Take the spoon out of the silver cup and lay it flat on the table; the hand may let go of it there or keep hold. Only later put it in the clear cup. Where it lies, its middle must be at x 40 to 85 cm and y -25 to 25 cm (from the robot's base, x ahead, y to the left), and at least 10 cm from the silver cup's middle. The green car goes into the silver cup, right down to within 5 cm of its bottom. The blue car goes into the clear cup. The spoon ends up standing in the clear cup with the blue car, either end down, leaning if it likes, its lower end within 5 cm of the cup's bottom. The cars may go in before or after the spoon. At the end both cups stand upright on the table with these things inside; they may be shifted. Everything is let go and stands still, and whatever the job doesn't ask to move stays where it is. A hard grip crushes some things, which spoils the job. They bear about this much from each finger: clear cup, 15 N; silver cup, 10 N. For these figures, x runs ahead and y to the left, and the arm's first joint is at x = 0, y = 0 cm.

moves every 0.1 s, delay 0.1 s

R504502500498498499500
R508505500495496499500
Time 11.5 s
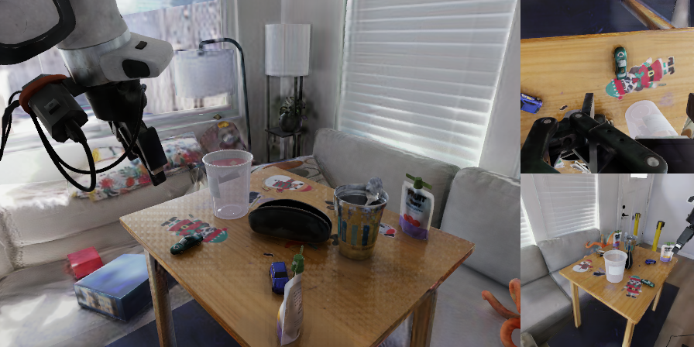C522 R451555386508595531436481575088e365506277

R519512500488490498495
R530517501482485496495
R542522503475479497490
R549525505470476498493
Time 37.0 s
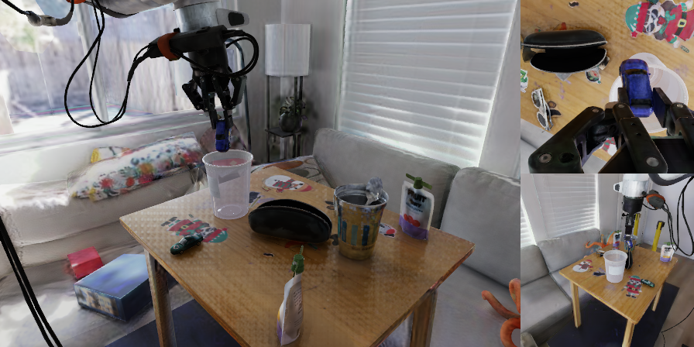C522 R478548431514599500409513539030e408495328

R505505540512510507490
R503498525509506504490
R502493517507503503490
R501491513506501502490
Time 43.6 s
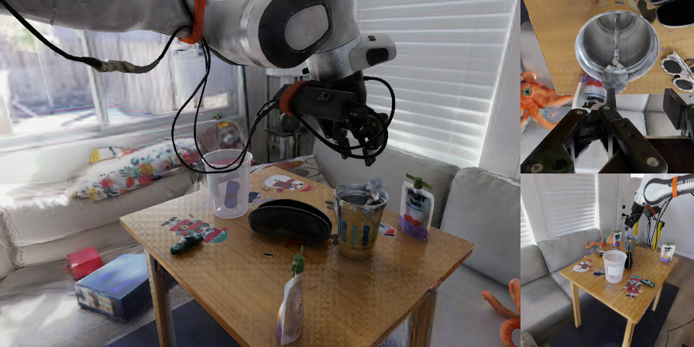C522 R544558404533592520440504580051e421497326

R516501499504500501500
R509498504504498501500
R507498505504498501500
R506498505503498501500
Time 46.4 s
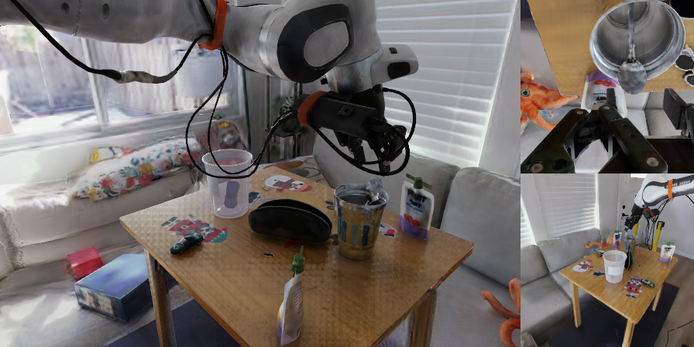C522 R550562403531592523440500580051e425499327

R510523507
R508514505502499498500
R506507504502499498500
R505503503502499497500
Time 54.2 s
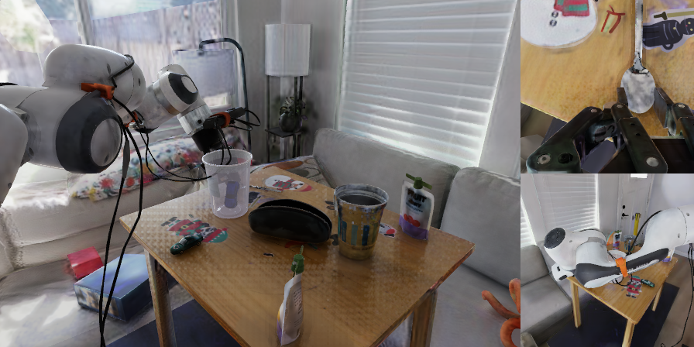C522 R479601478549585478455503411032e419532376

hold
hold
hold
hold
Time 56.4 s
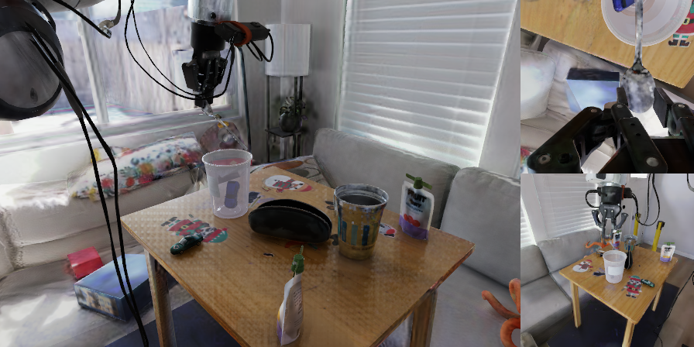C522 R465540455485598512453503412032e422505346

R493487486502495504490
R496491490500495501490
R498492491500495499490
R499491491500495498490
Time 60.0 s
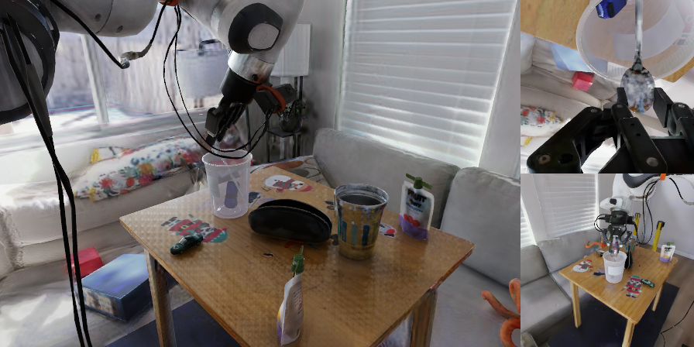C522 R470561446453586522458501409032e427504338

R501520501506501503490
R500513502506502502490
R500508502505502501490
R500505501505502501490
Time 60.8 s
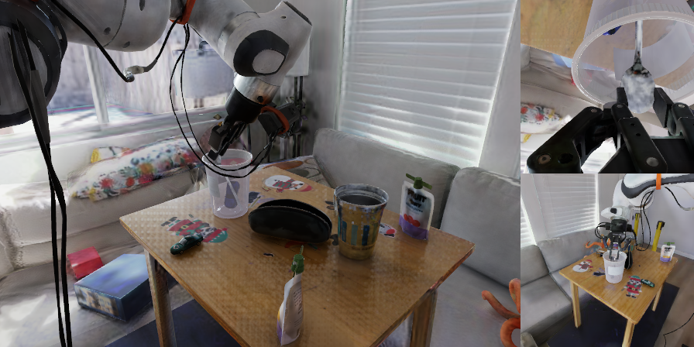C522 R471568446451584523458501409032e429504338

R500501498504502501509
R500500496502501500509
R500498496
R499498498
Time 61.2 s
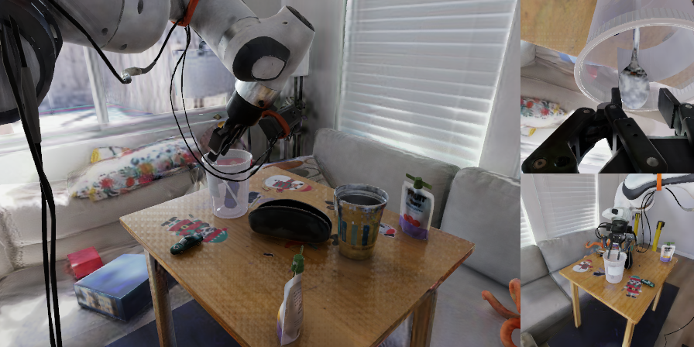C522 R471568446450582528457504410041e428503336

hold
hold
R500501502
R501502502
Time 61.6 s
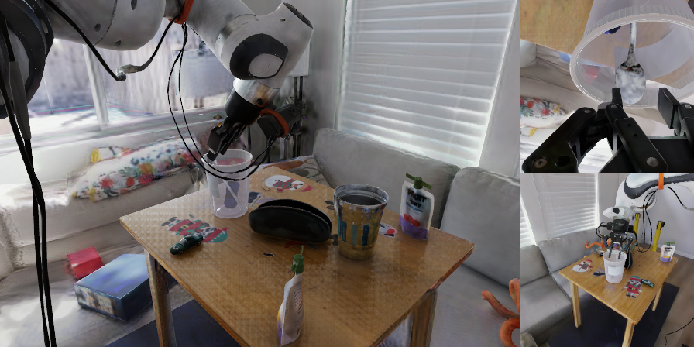C522 R470568446451582528457504410041e427503336

R501501502
R501501502
R501501502
R501501502
R501501502
R501501502
R501501502
R501500502
R501500502
R501499502
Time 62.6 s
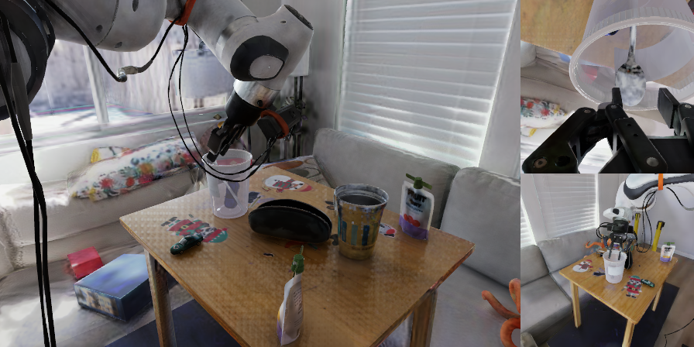C522 R470568446450582528457504410041e427503336

R501499502
hold
hold
hold
hold
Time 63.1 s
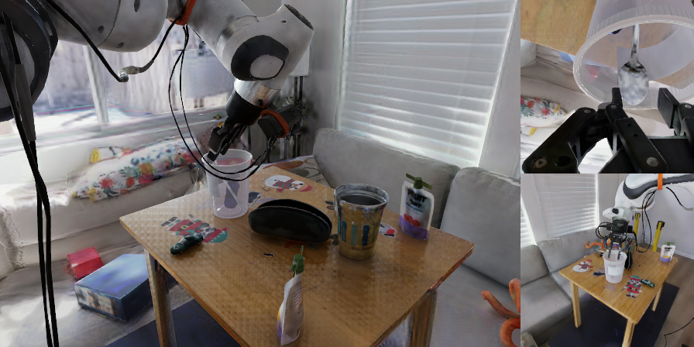C522 R471568446450582528457504410041e427503336

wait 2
R499491499
R499483499
R497471494498503500500
R495462489496506500500
R489470476491515498500
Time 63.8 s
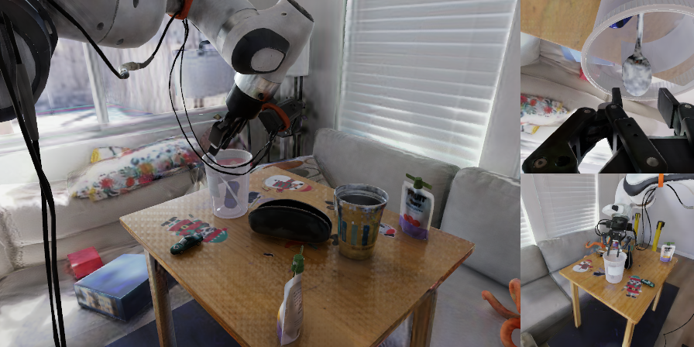C522 R471564447451582529456505410041e427503336

R484480464488523497500
R479492452486530495500
R478501445485534494500
R476507442486537492500
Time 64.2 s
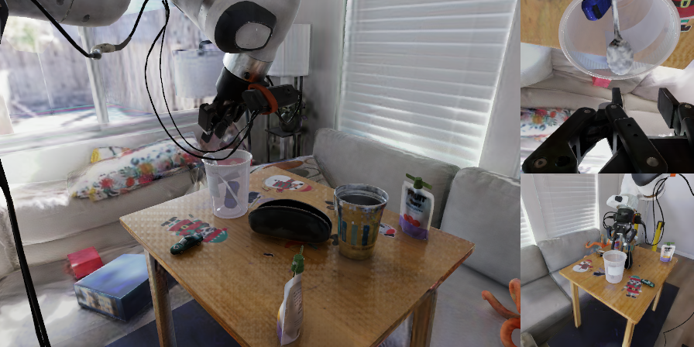C522 R469556443456585530442499419041e421499332

R476510440487538492500
R476512439489539492500
R477514438490540492500
R479517439492540492500
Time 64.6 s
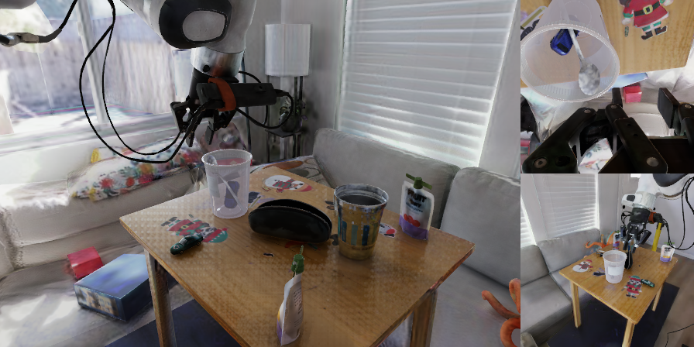C522 R463556430474591533415494448041e401493319

R480520440494541492500
R482525443495541493500
R484530445496541492500
R486536449498541492500
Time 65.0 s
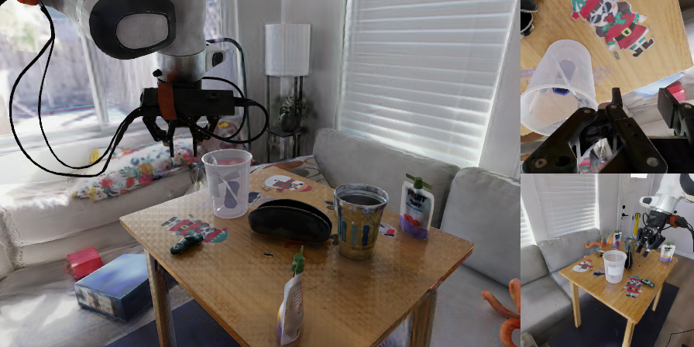C522 R458558418490593535401496484041e381494308

R488540451500541492500
R490544454502542493500
R491546456505542494500
R493547457507541494500
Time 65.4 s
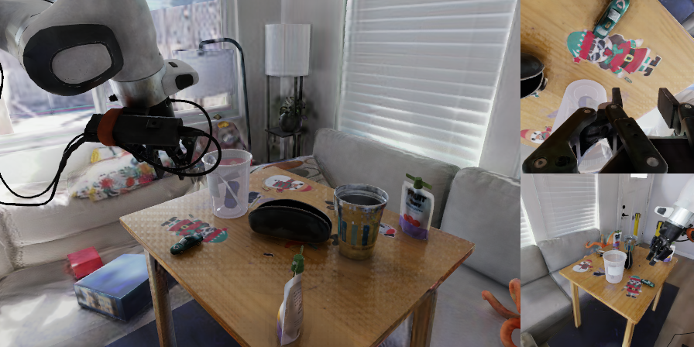C522 R453567409508593536402500521041e364499300

R495546457508540494500
R498541459507536494500
R501536462507532494500
R505527467506525494500
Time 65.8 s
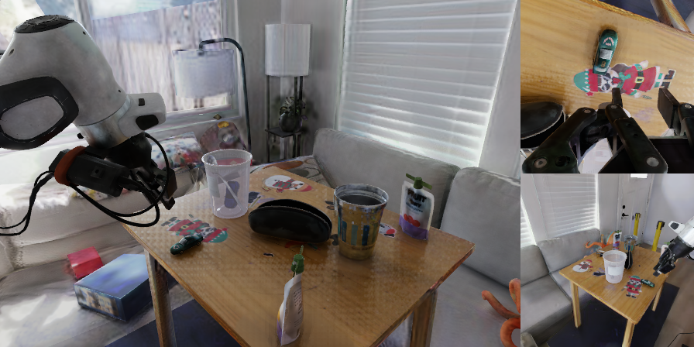C522 R449578403523590538415499553041e350508295

R507520472504519495500
R508514477502513496500
R509510482501509497500
R509509485501507498500
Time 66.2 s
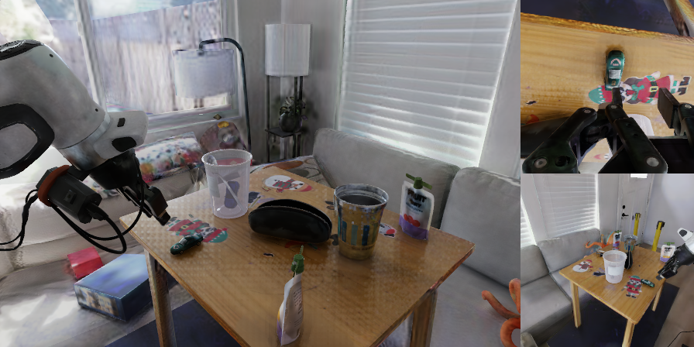C522 R449582399531587537424499565041e343514293

R509509487501506498500
R508509487500505499500
R508509487500505499500
R507508488499504498500
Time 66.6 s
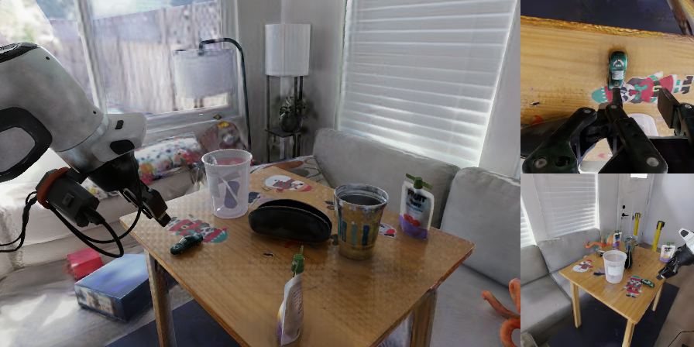C522 R449583398532587538425499566041e342515292

R506505491499503498500
R503502495
hold
hold
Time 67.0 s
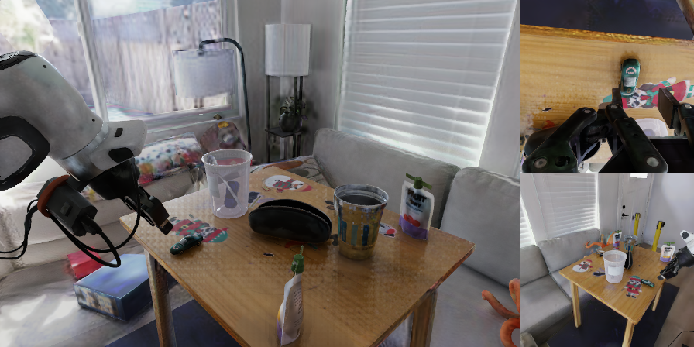C522 R451585395535587536428500569041e340517293

R499499502
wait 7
R501505503501499500500
R502511505
R506524508504498497500
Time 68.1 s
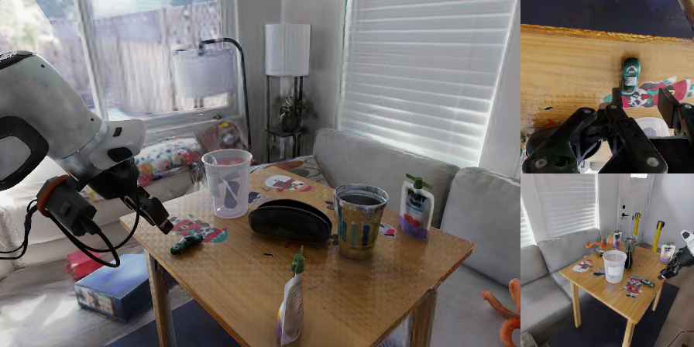C522 R451585395535586536428500569041e340517293

R510537510505497495500
R510543509504497495500
R508543508503497497500
R505531506502497498500
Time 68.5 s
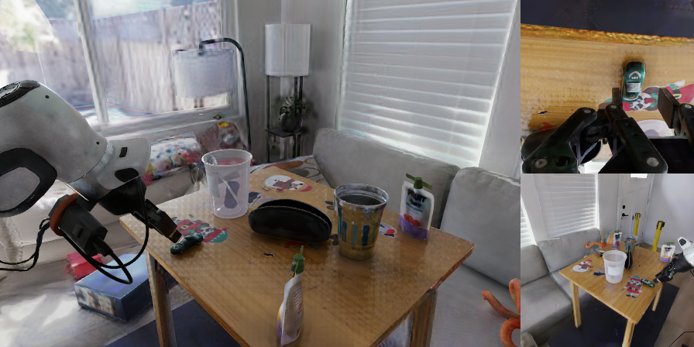C522 R454591398538583540428500569041e344512295

R503521505501497499500e523482512
R501512503500497499500e511491509
R500505502500497498500
R502500501500498498500
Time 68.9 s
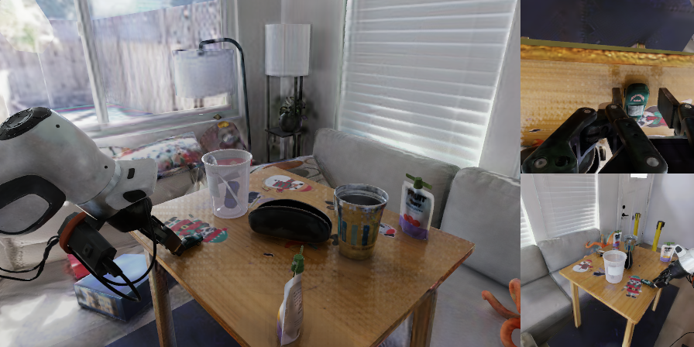C522 R455599399537583542427498569041e353505299

R504498500500498498500
R504499500
R504499500
R504499500e496502506
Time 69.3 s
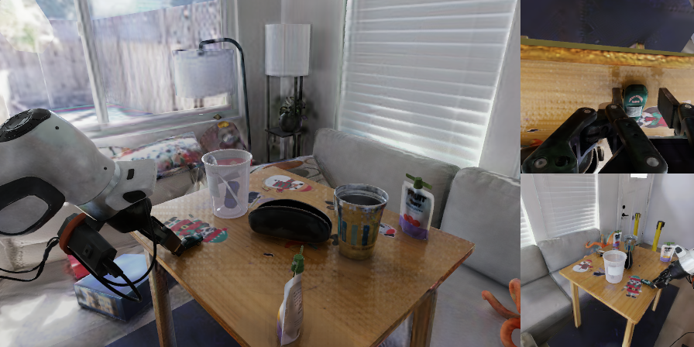C522 R454600400538582542426499568041e353505299

R503500500e495502507
R502500500499500499492
R501500501499500499492
R499500501500500500494
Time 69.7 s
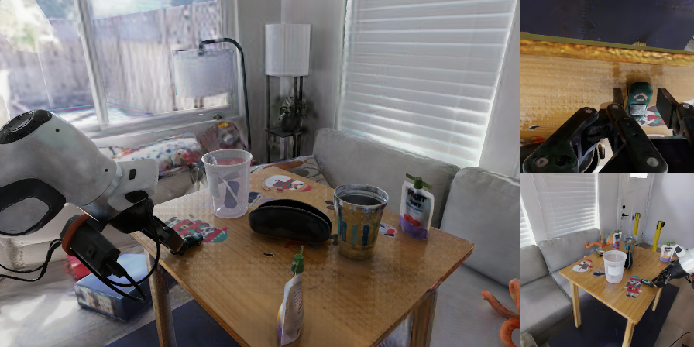C522 R456600400539582543426500567036e352505301

hold
R499501500500500501467
R499501500500500500467
R499501500500500500470
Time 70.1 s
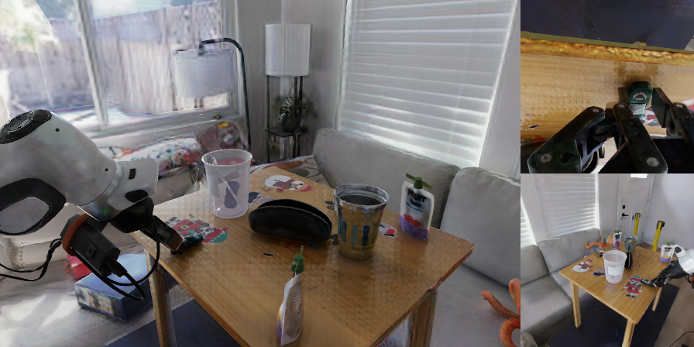C522 R456600400539582543426500567030e352506301

R499501499500500500478
R499501499500500500478
R500501499500500500478
hold
Re496502501
Re496502501
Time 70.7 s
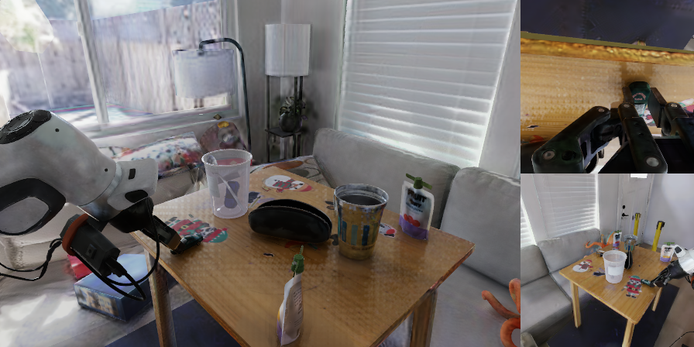C522 R455600400539582543426500567022e352506301

hold
hold
hold
hold
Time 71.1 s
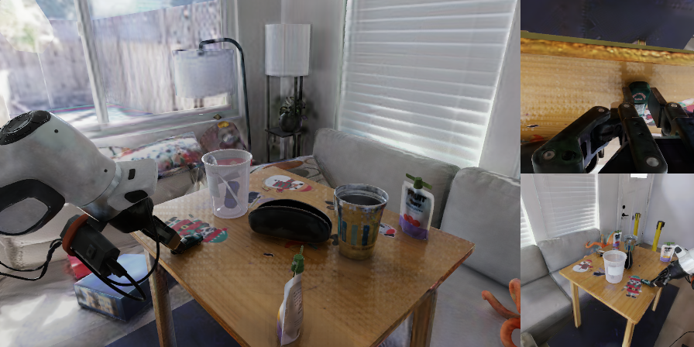C522 R456600400539582543426500567022e351506301

hold
hold
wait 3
R500492499
R502484499499500501490
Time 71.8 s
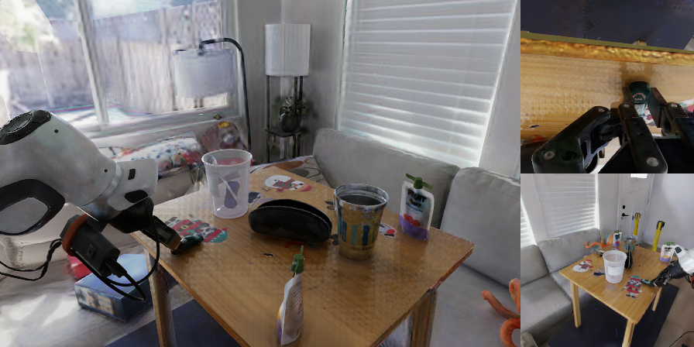C522 R455600400539582543426500567022e350506302

R519468499497502504490
R538452498495503506490
R558438498494506509490
R571433498494508511490
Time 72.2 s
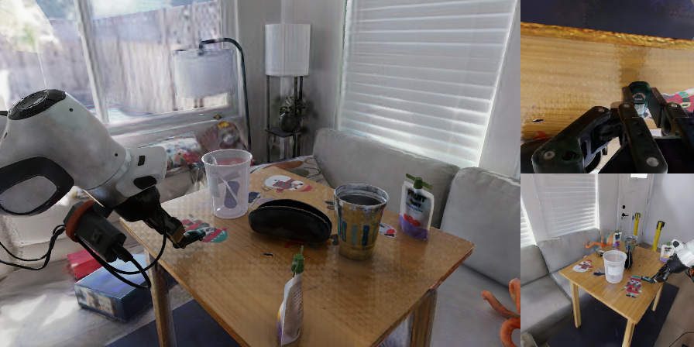C522 R459593399534586539426499567022e348508305

R576434498493509512490
R577438500492509513490
R576442502492509513490
R574445503493509513490
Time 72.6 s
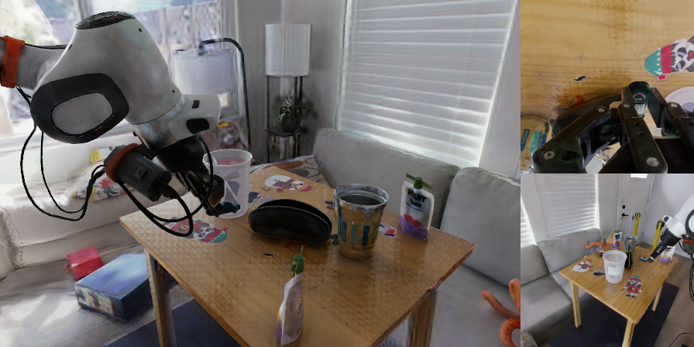C522 R478575397527592529431498572022e356503319

R572448504493509512490
R571450504493509512490
R569455505493509511490
R568457505493509510490
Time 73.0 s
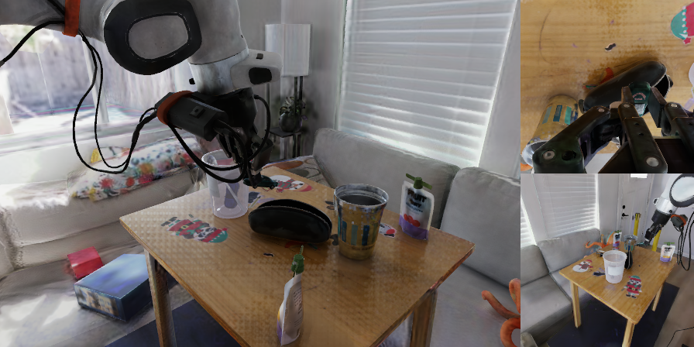C522 R496561396518596520436496577022e378496325

R568468504493509509490
R569478504493508509490
R570489504494508508490
R571496505495509508490
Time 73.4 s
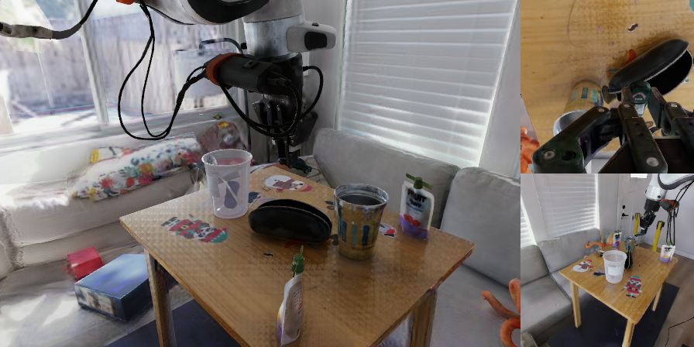C522 R511552395510599509441498581022e403494323

R571504505496509508490
R570510507496509508490
R559513510496508506490
R550514512497507504490
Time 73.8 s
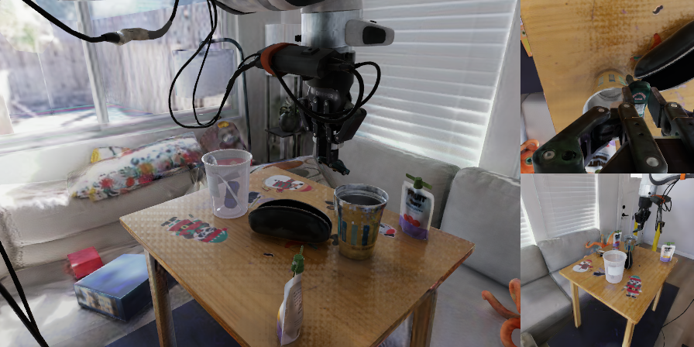C522 R528552393502600503445499584022e429500320

R535511513497506502490
R523506512498505500490
R515502510498505498490
R512501508497505497490
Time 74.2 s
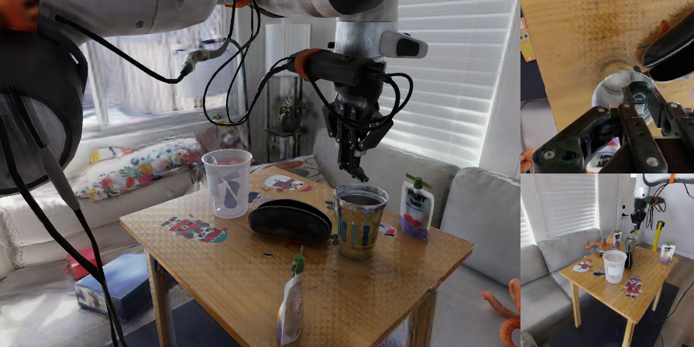C522 R535555394496600503447495585022e443508322

R510501506496504496490
R510503506496504496490
R508505507497503497490
R505505507
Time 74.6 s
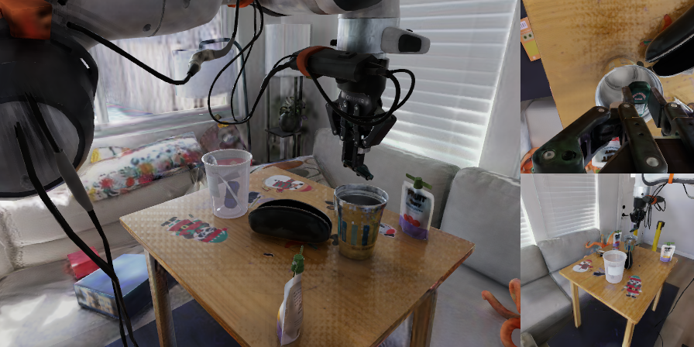C522 R537554394498600502449498586022e444509323

R503503505
R501500502
hold
R500498499
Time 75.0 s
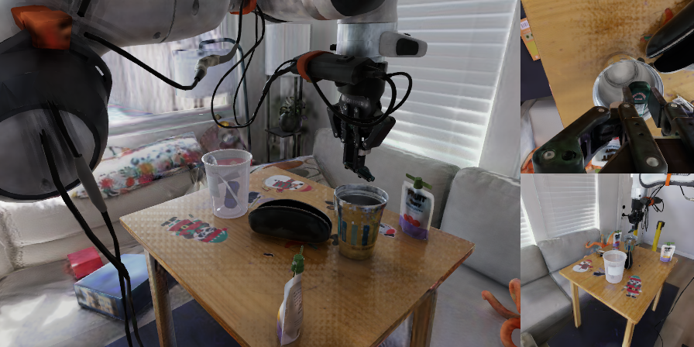C522 R538556396499600500451500587022e446510325

hold
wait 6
R499510500499499502490
R500520500498499504490
R502537502496499508490
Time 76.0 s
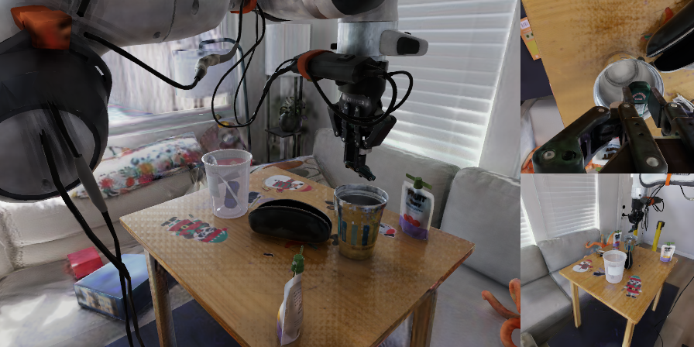C522 R538556396499600500451500587022e446511325

R505550503494499511490
R507556506493499512490
R509556509493500513490
R509545509496500510490
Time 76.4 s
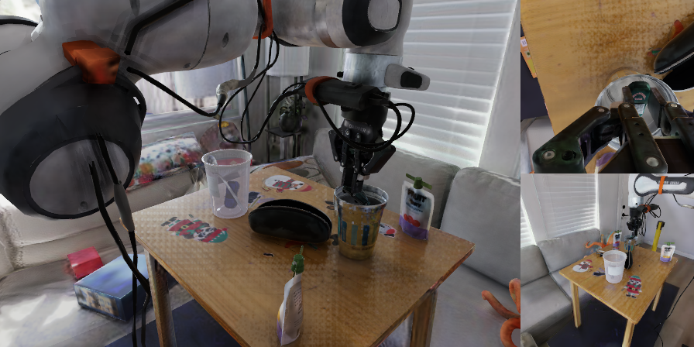C522 R538569395489599492450501587022e451516328

R509534508498501507490
R507520506500501503490
R505509503
R504502502
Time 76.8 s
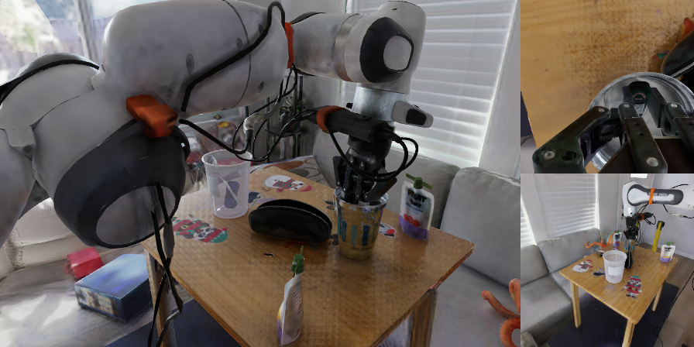C522 R539581397481598489450500586022e457525333

R503499502
R503499502
R503500502
R503500502500500500514
R503500502500500500505
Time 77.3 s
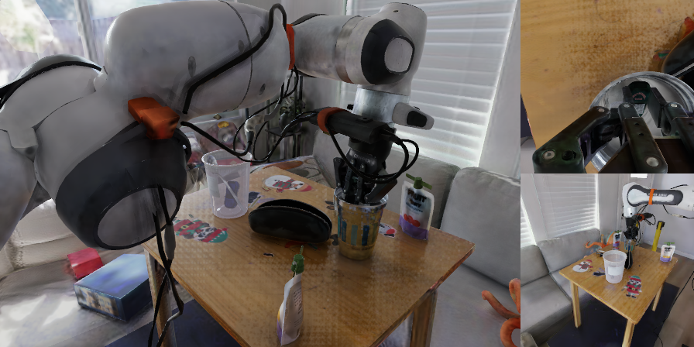C522 R539581397481598489450500587022e458525333

R503500502500500500505
R502501501
R501502501
hold
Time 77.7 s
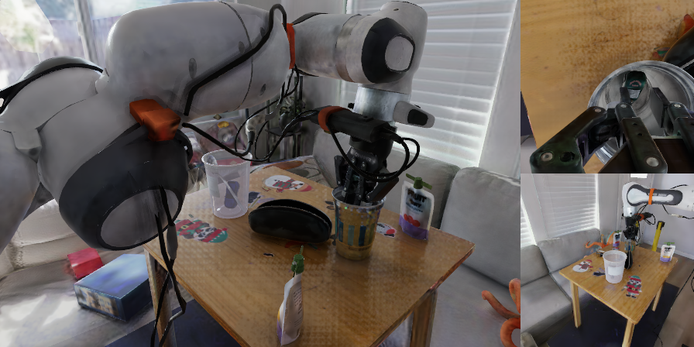C522 R540581397482598490450500587027e458526334

hold
hold
hold
hold
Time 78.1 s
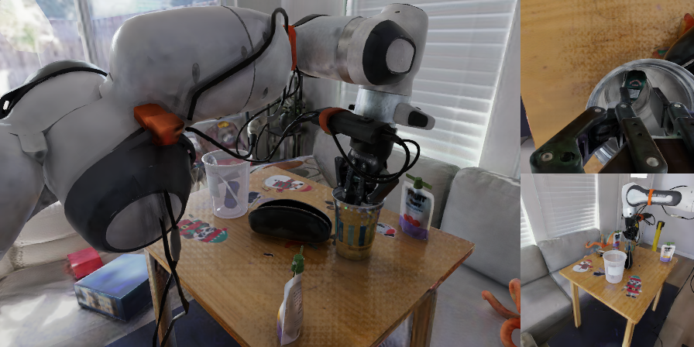C522 R540582397481598489450500587027e458527334

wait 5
R499492499501500498500
R499485499502500497500
R496465497504500493500
R493449496506500490500
R481434489506500491529
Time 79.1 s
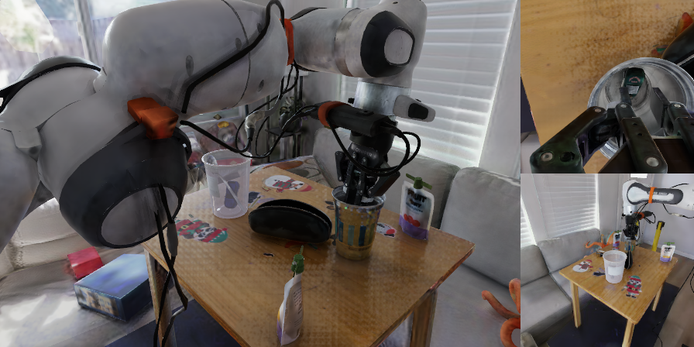C522 R541577397485598491450501587027e456524333

R468426483505500493529
R465438482504500496540
R465453483502500499530
R473478488501500501520
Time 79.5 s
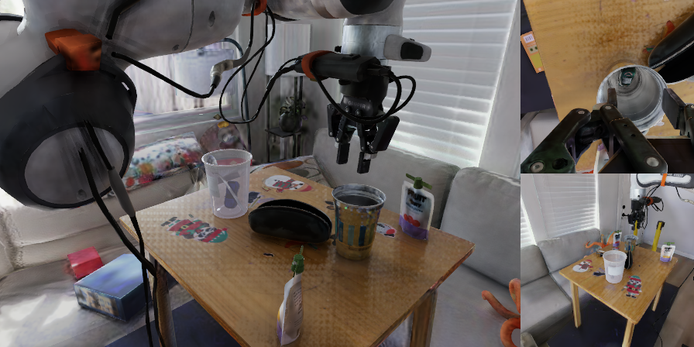C522 R537557394493600495450501587049e449514329

R481496493500500503511
R488506497501500503500
R491509499501500503500
R492507500502500503500
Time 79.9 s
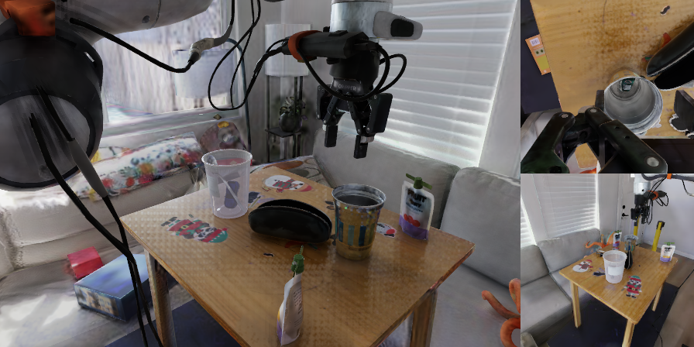C522 R532550391494600494450502587069e444510327

R492505500502500502500
R494502500
R496500501
R498499502
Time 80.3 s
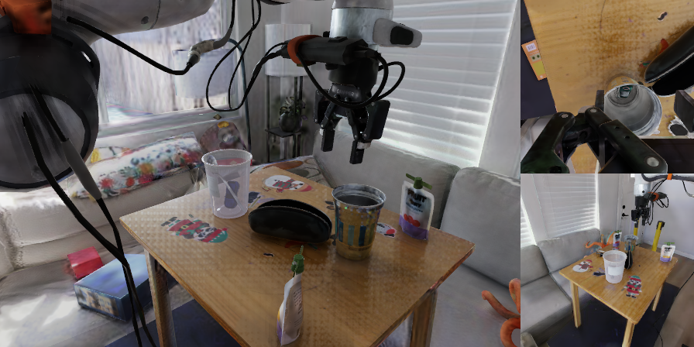C522 R531552391491599495450500587069e444509326

R500500502
hold
hold
hold
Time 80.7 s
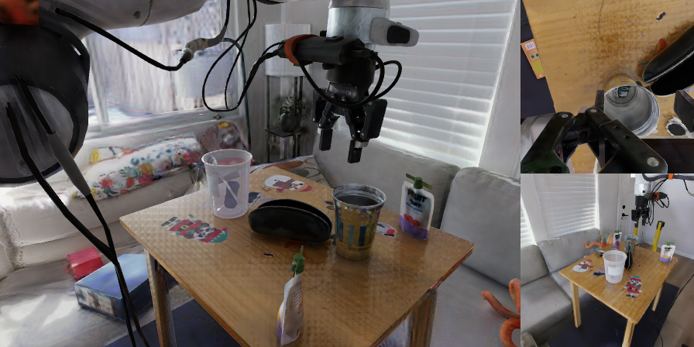C522 R530551391492600495450500587069e442508325

hold
hold
hold
hold
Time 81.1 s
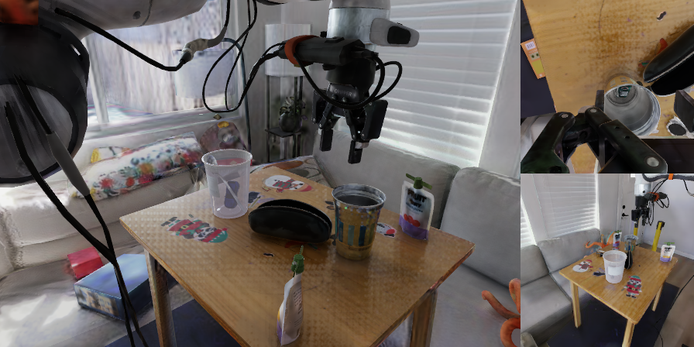C522 R530552391492600495450500587069e442508325

hold
hold
hold
hold
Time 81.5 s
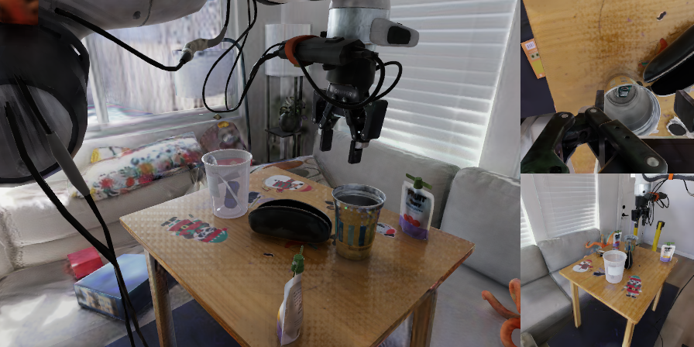C522 R530552391492600495450500587069e442508325

hold
hold
hold
hold
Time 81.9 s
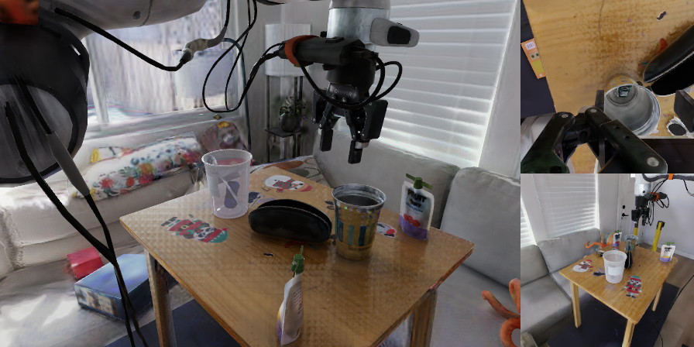C522 R530552391492600495450500587069e442508325

done
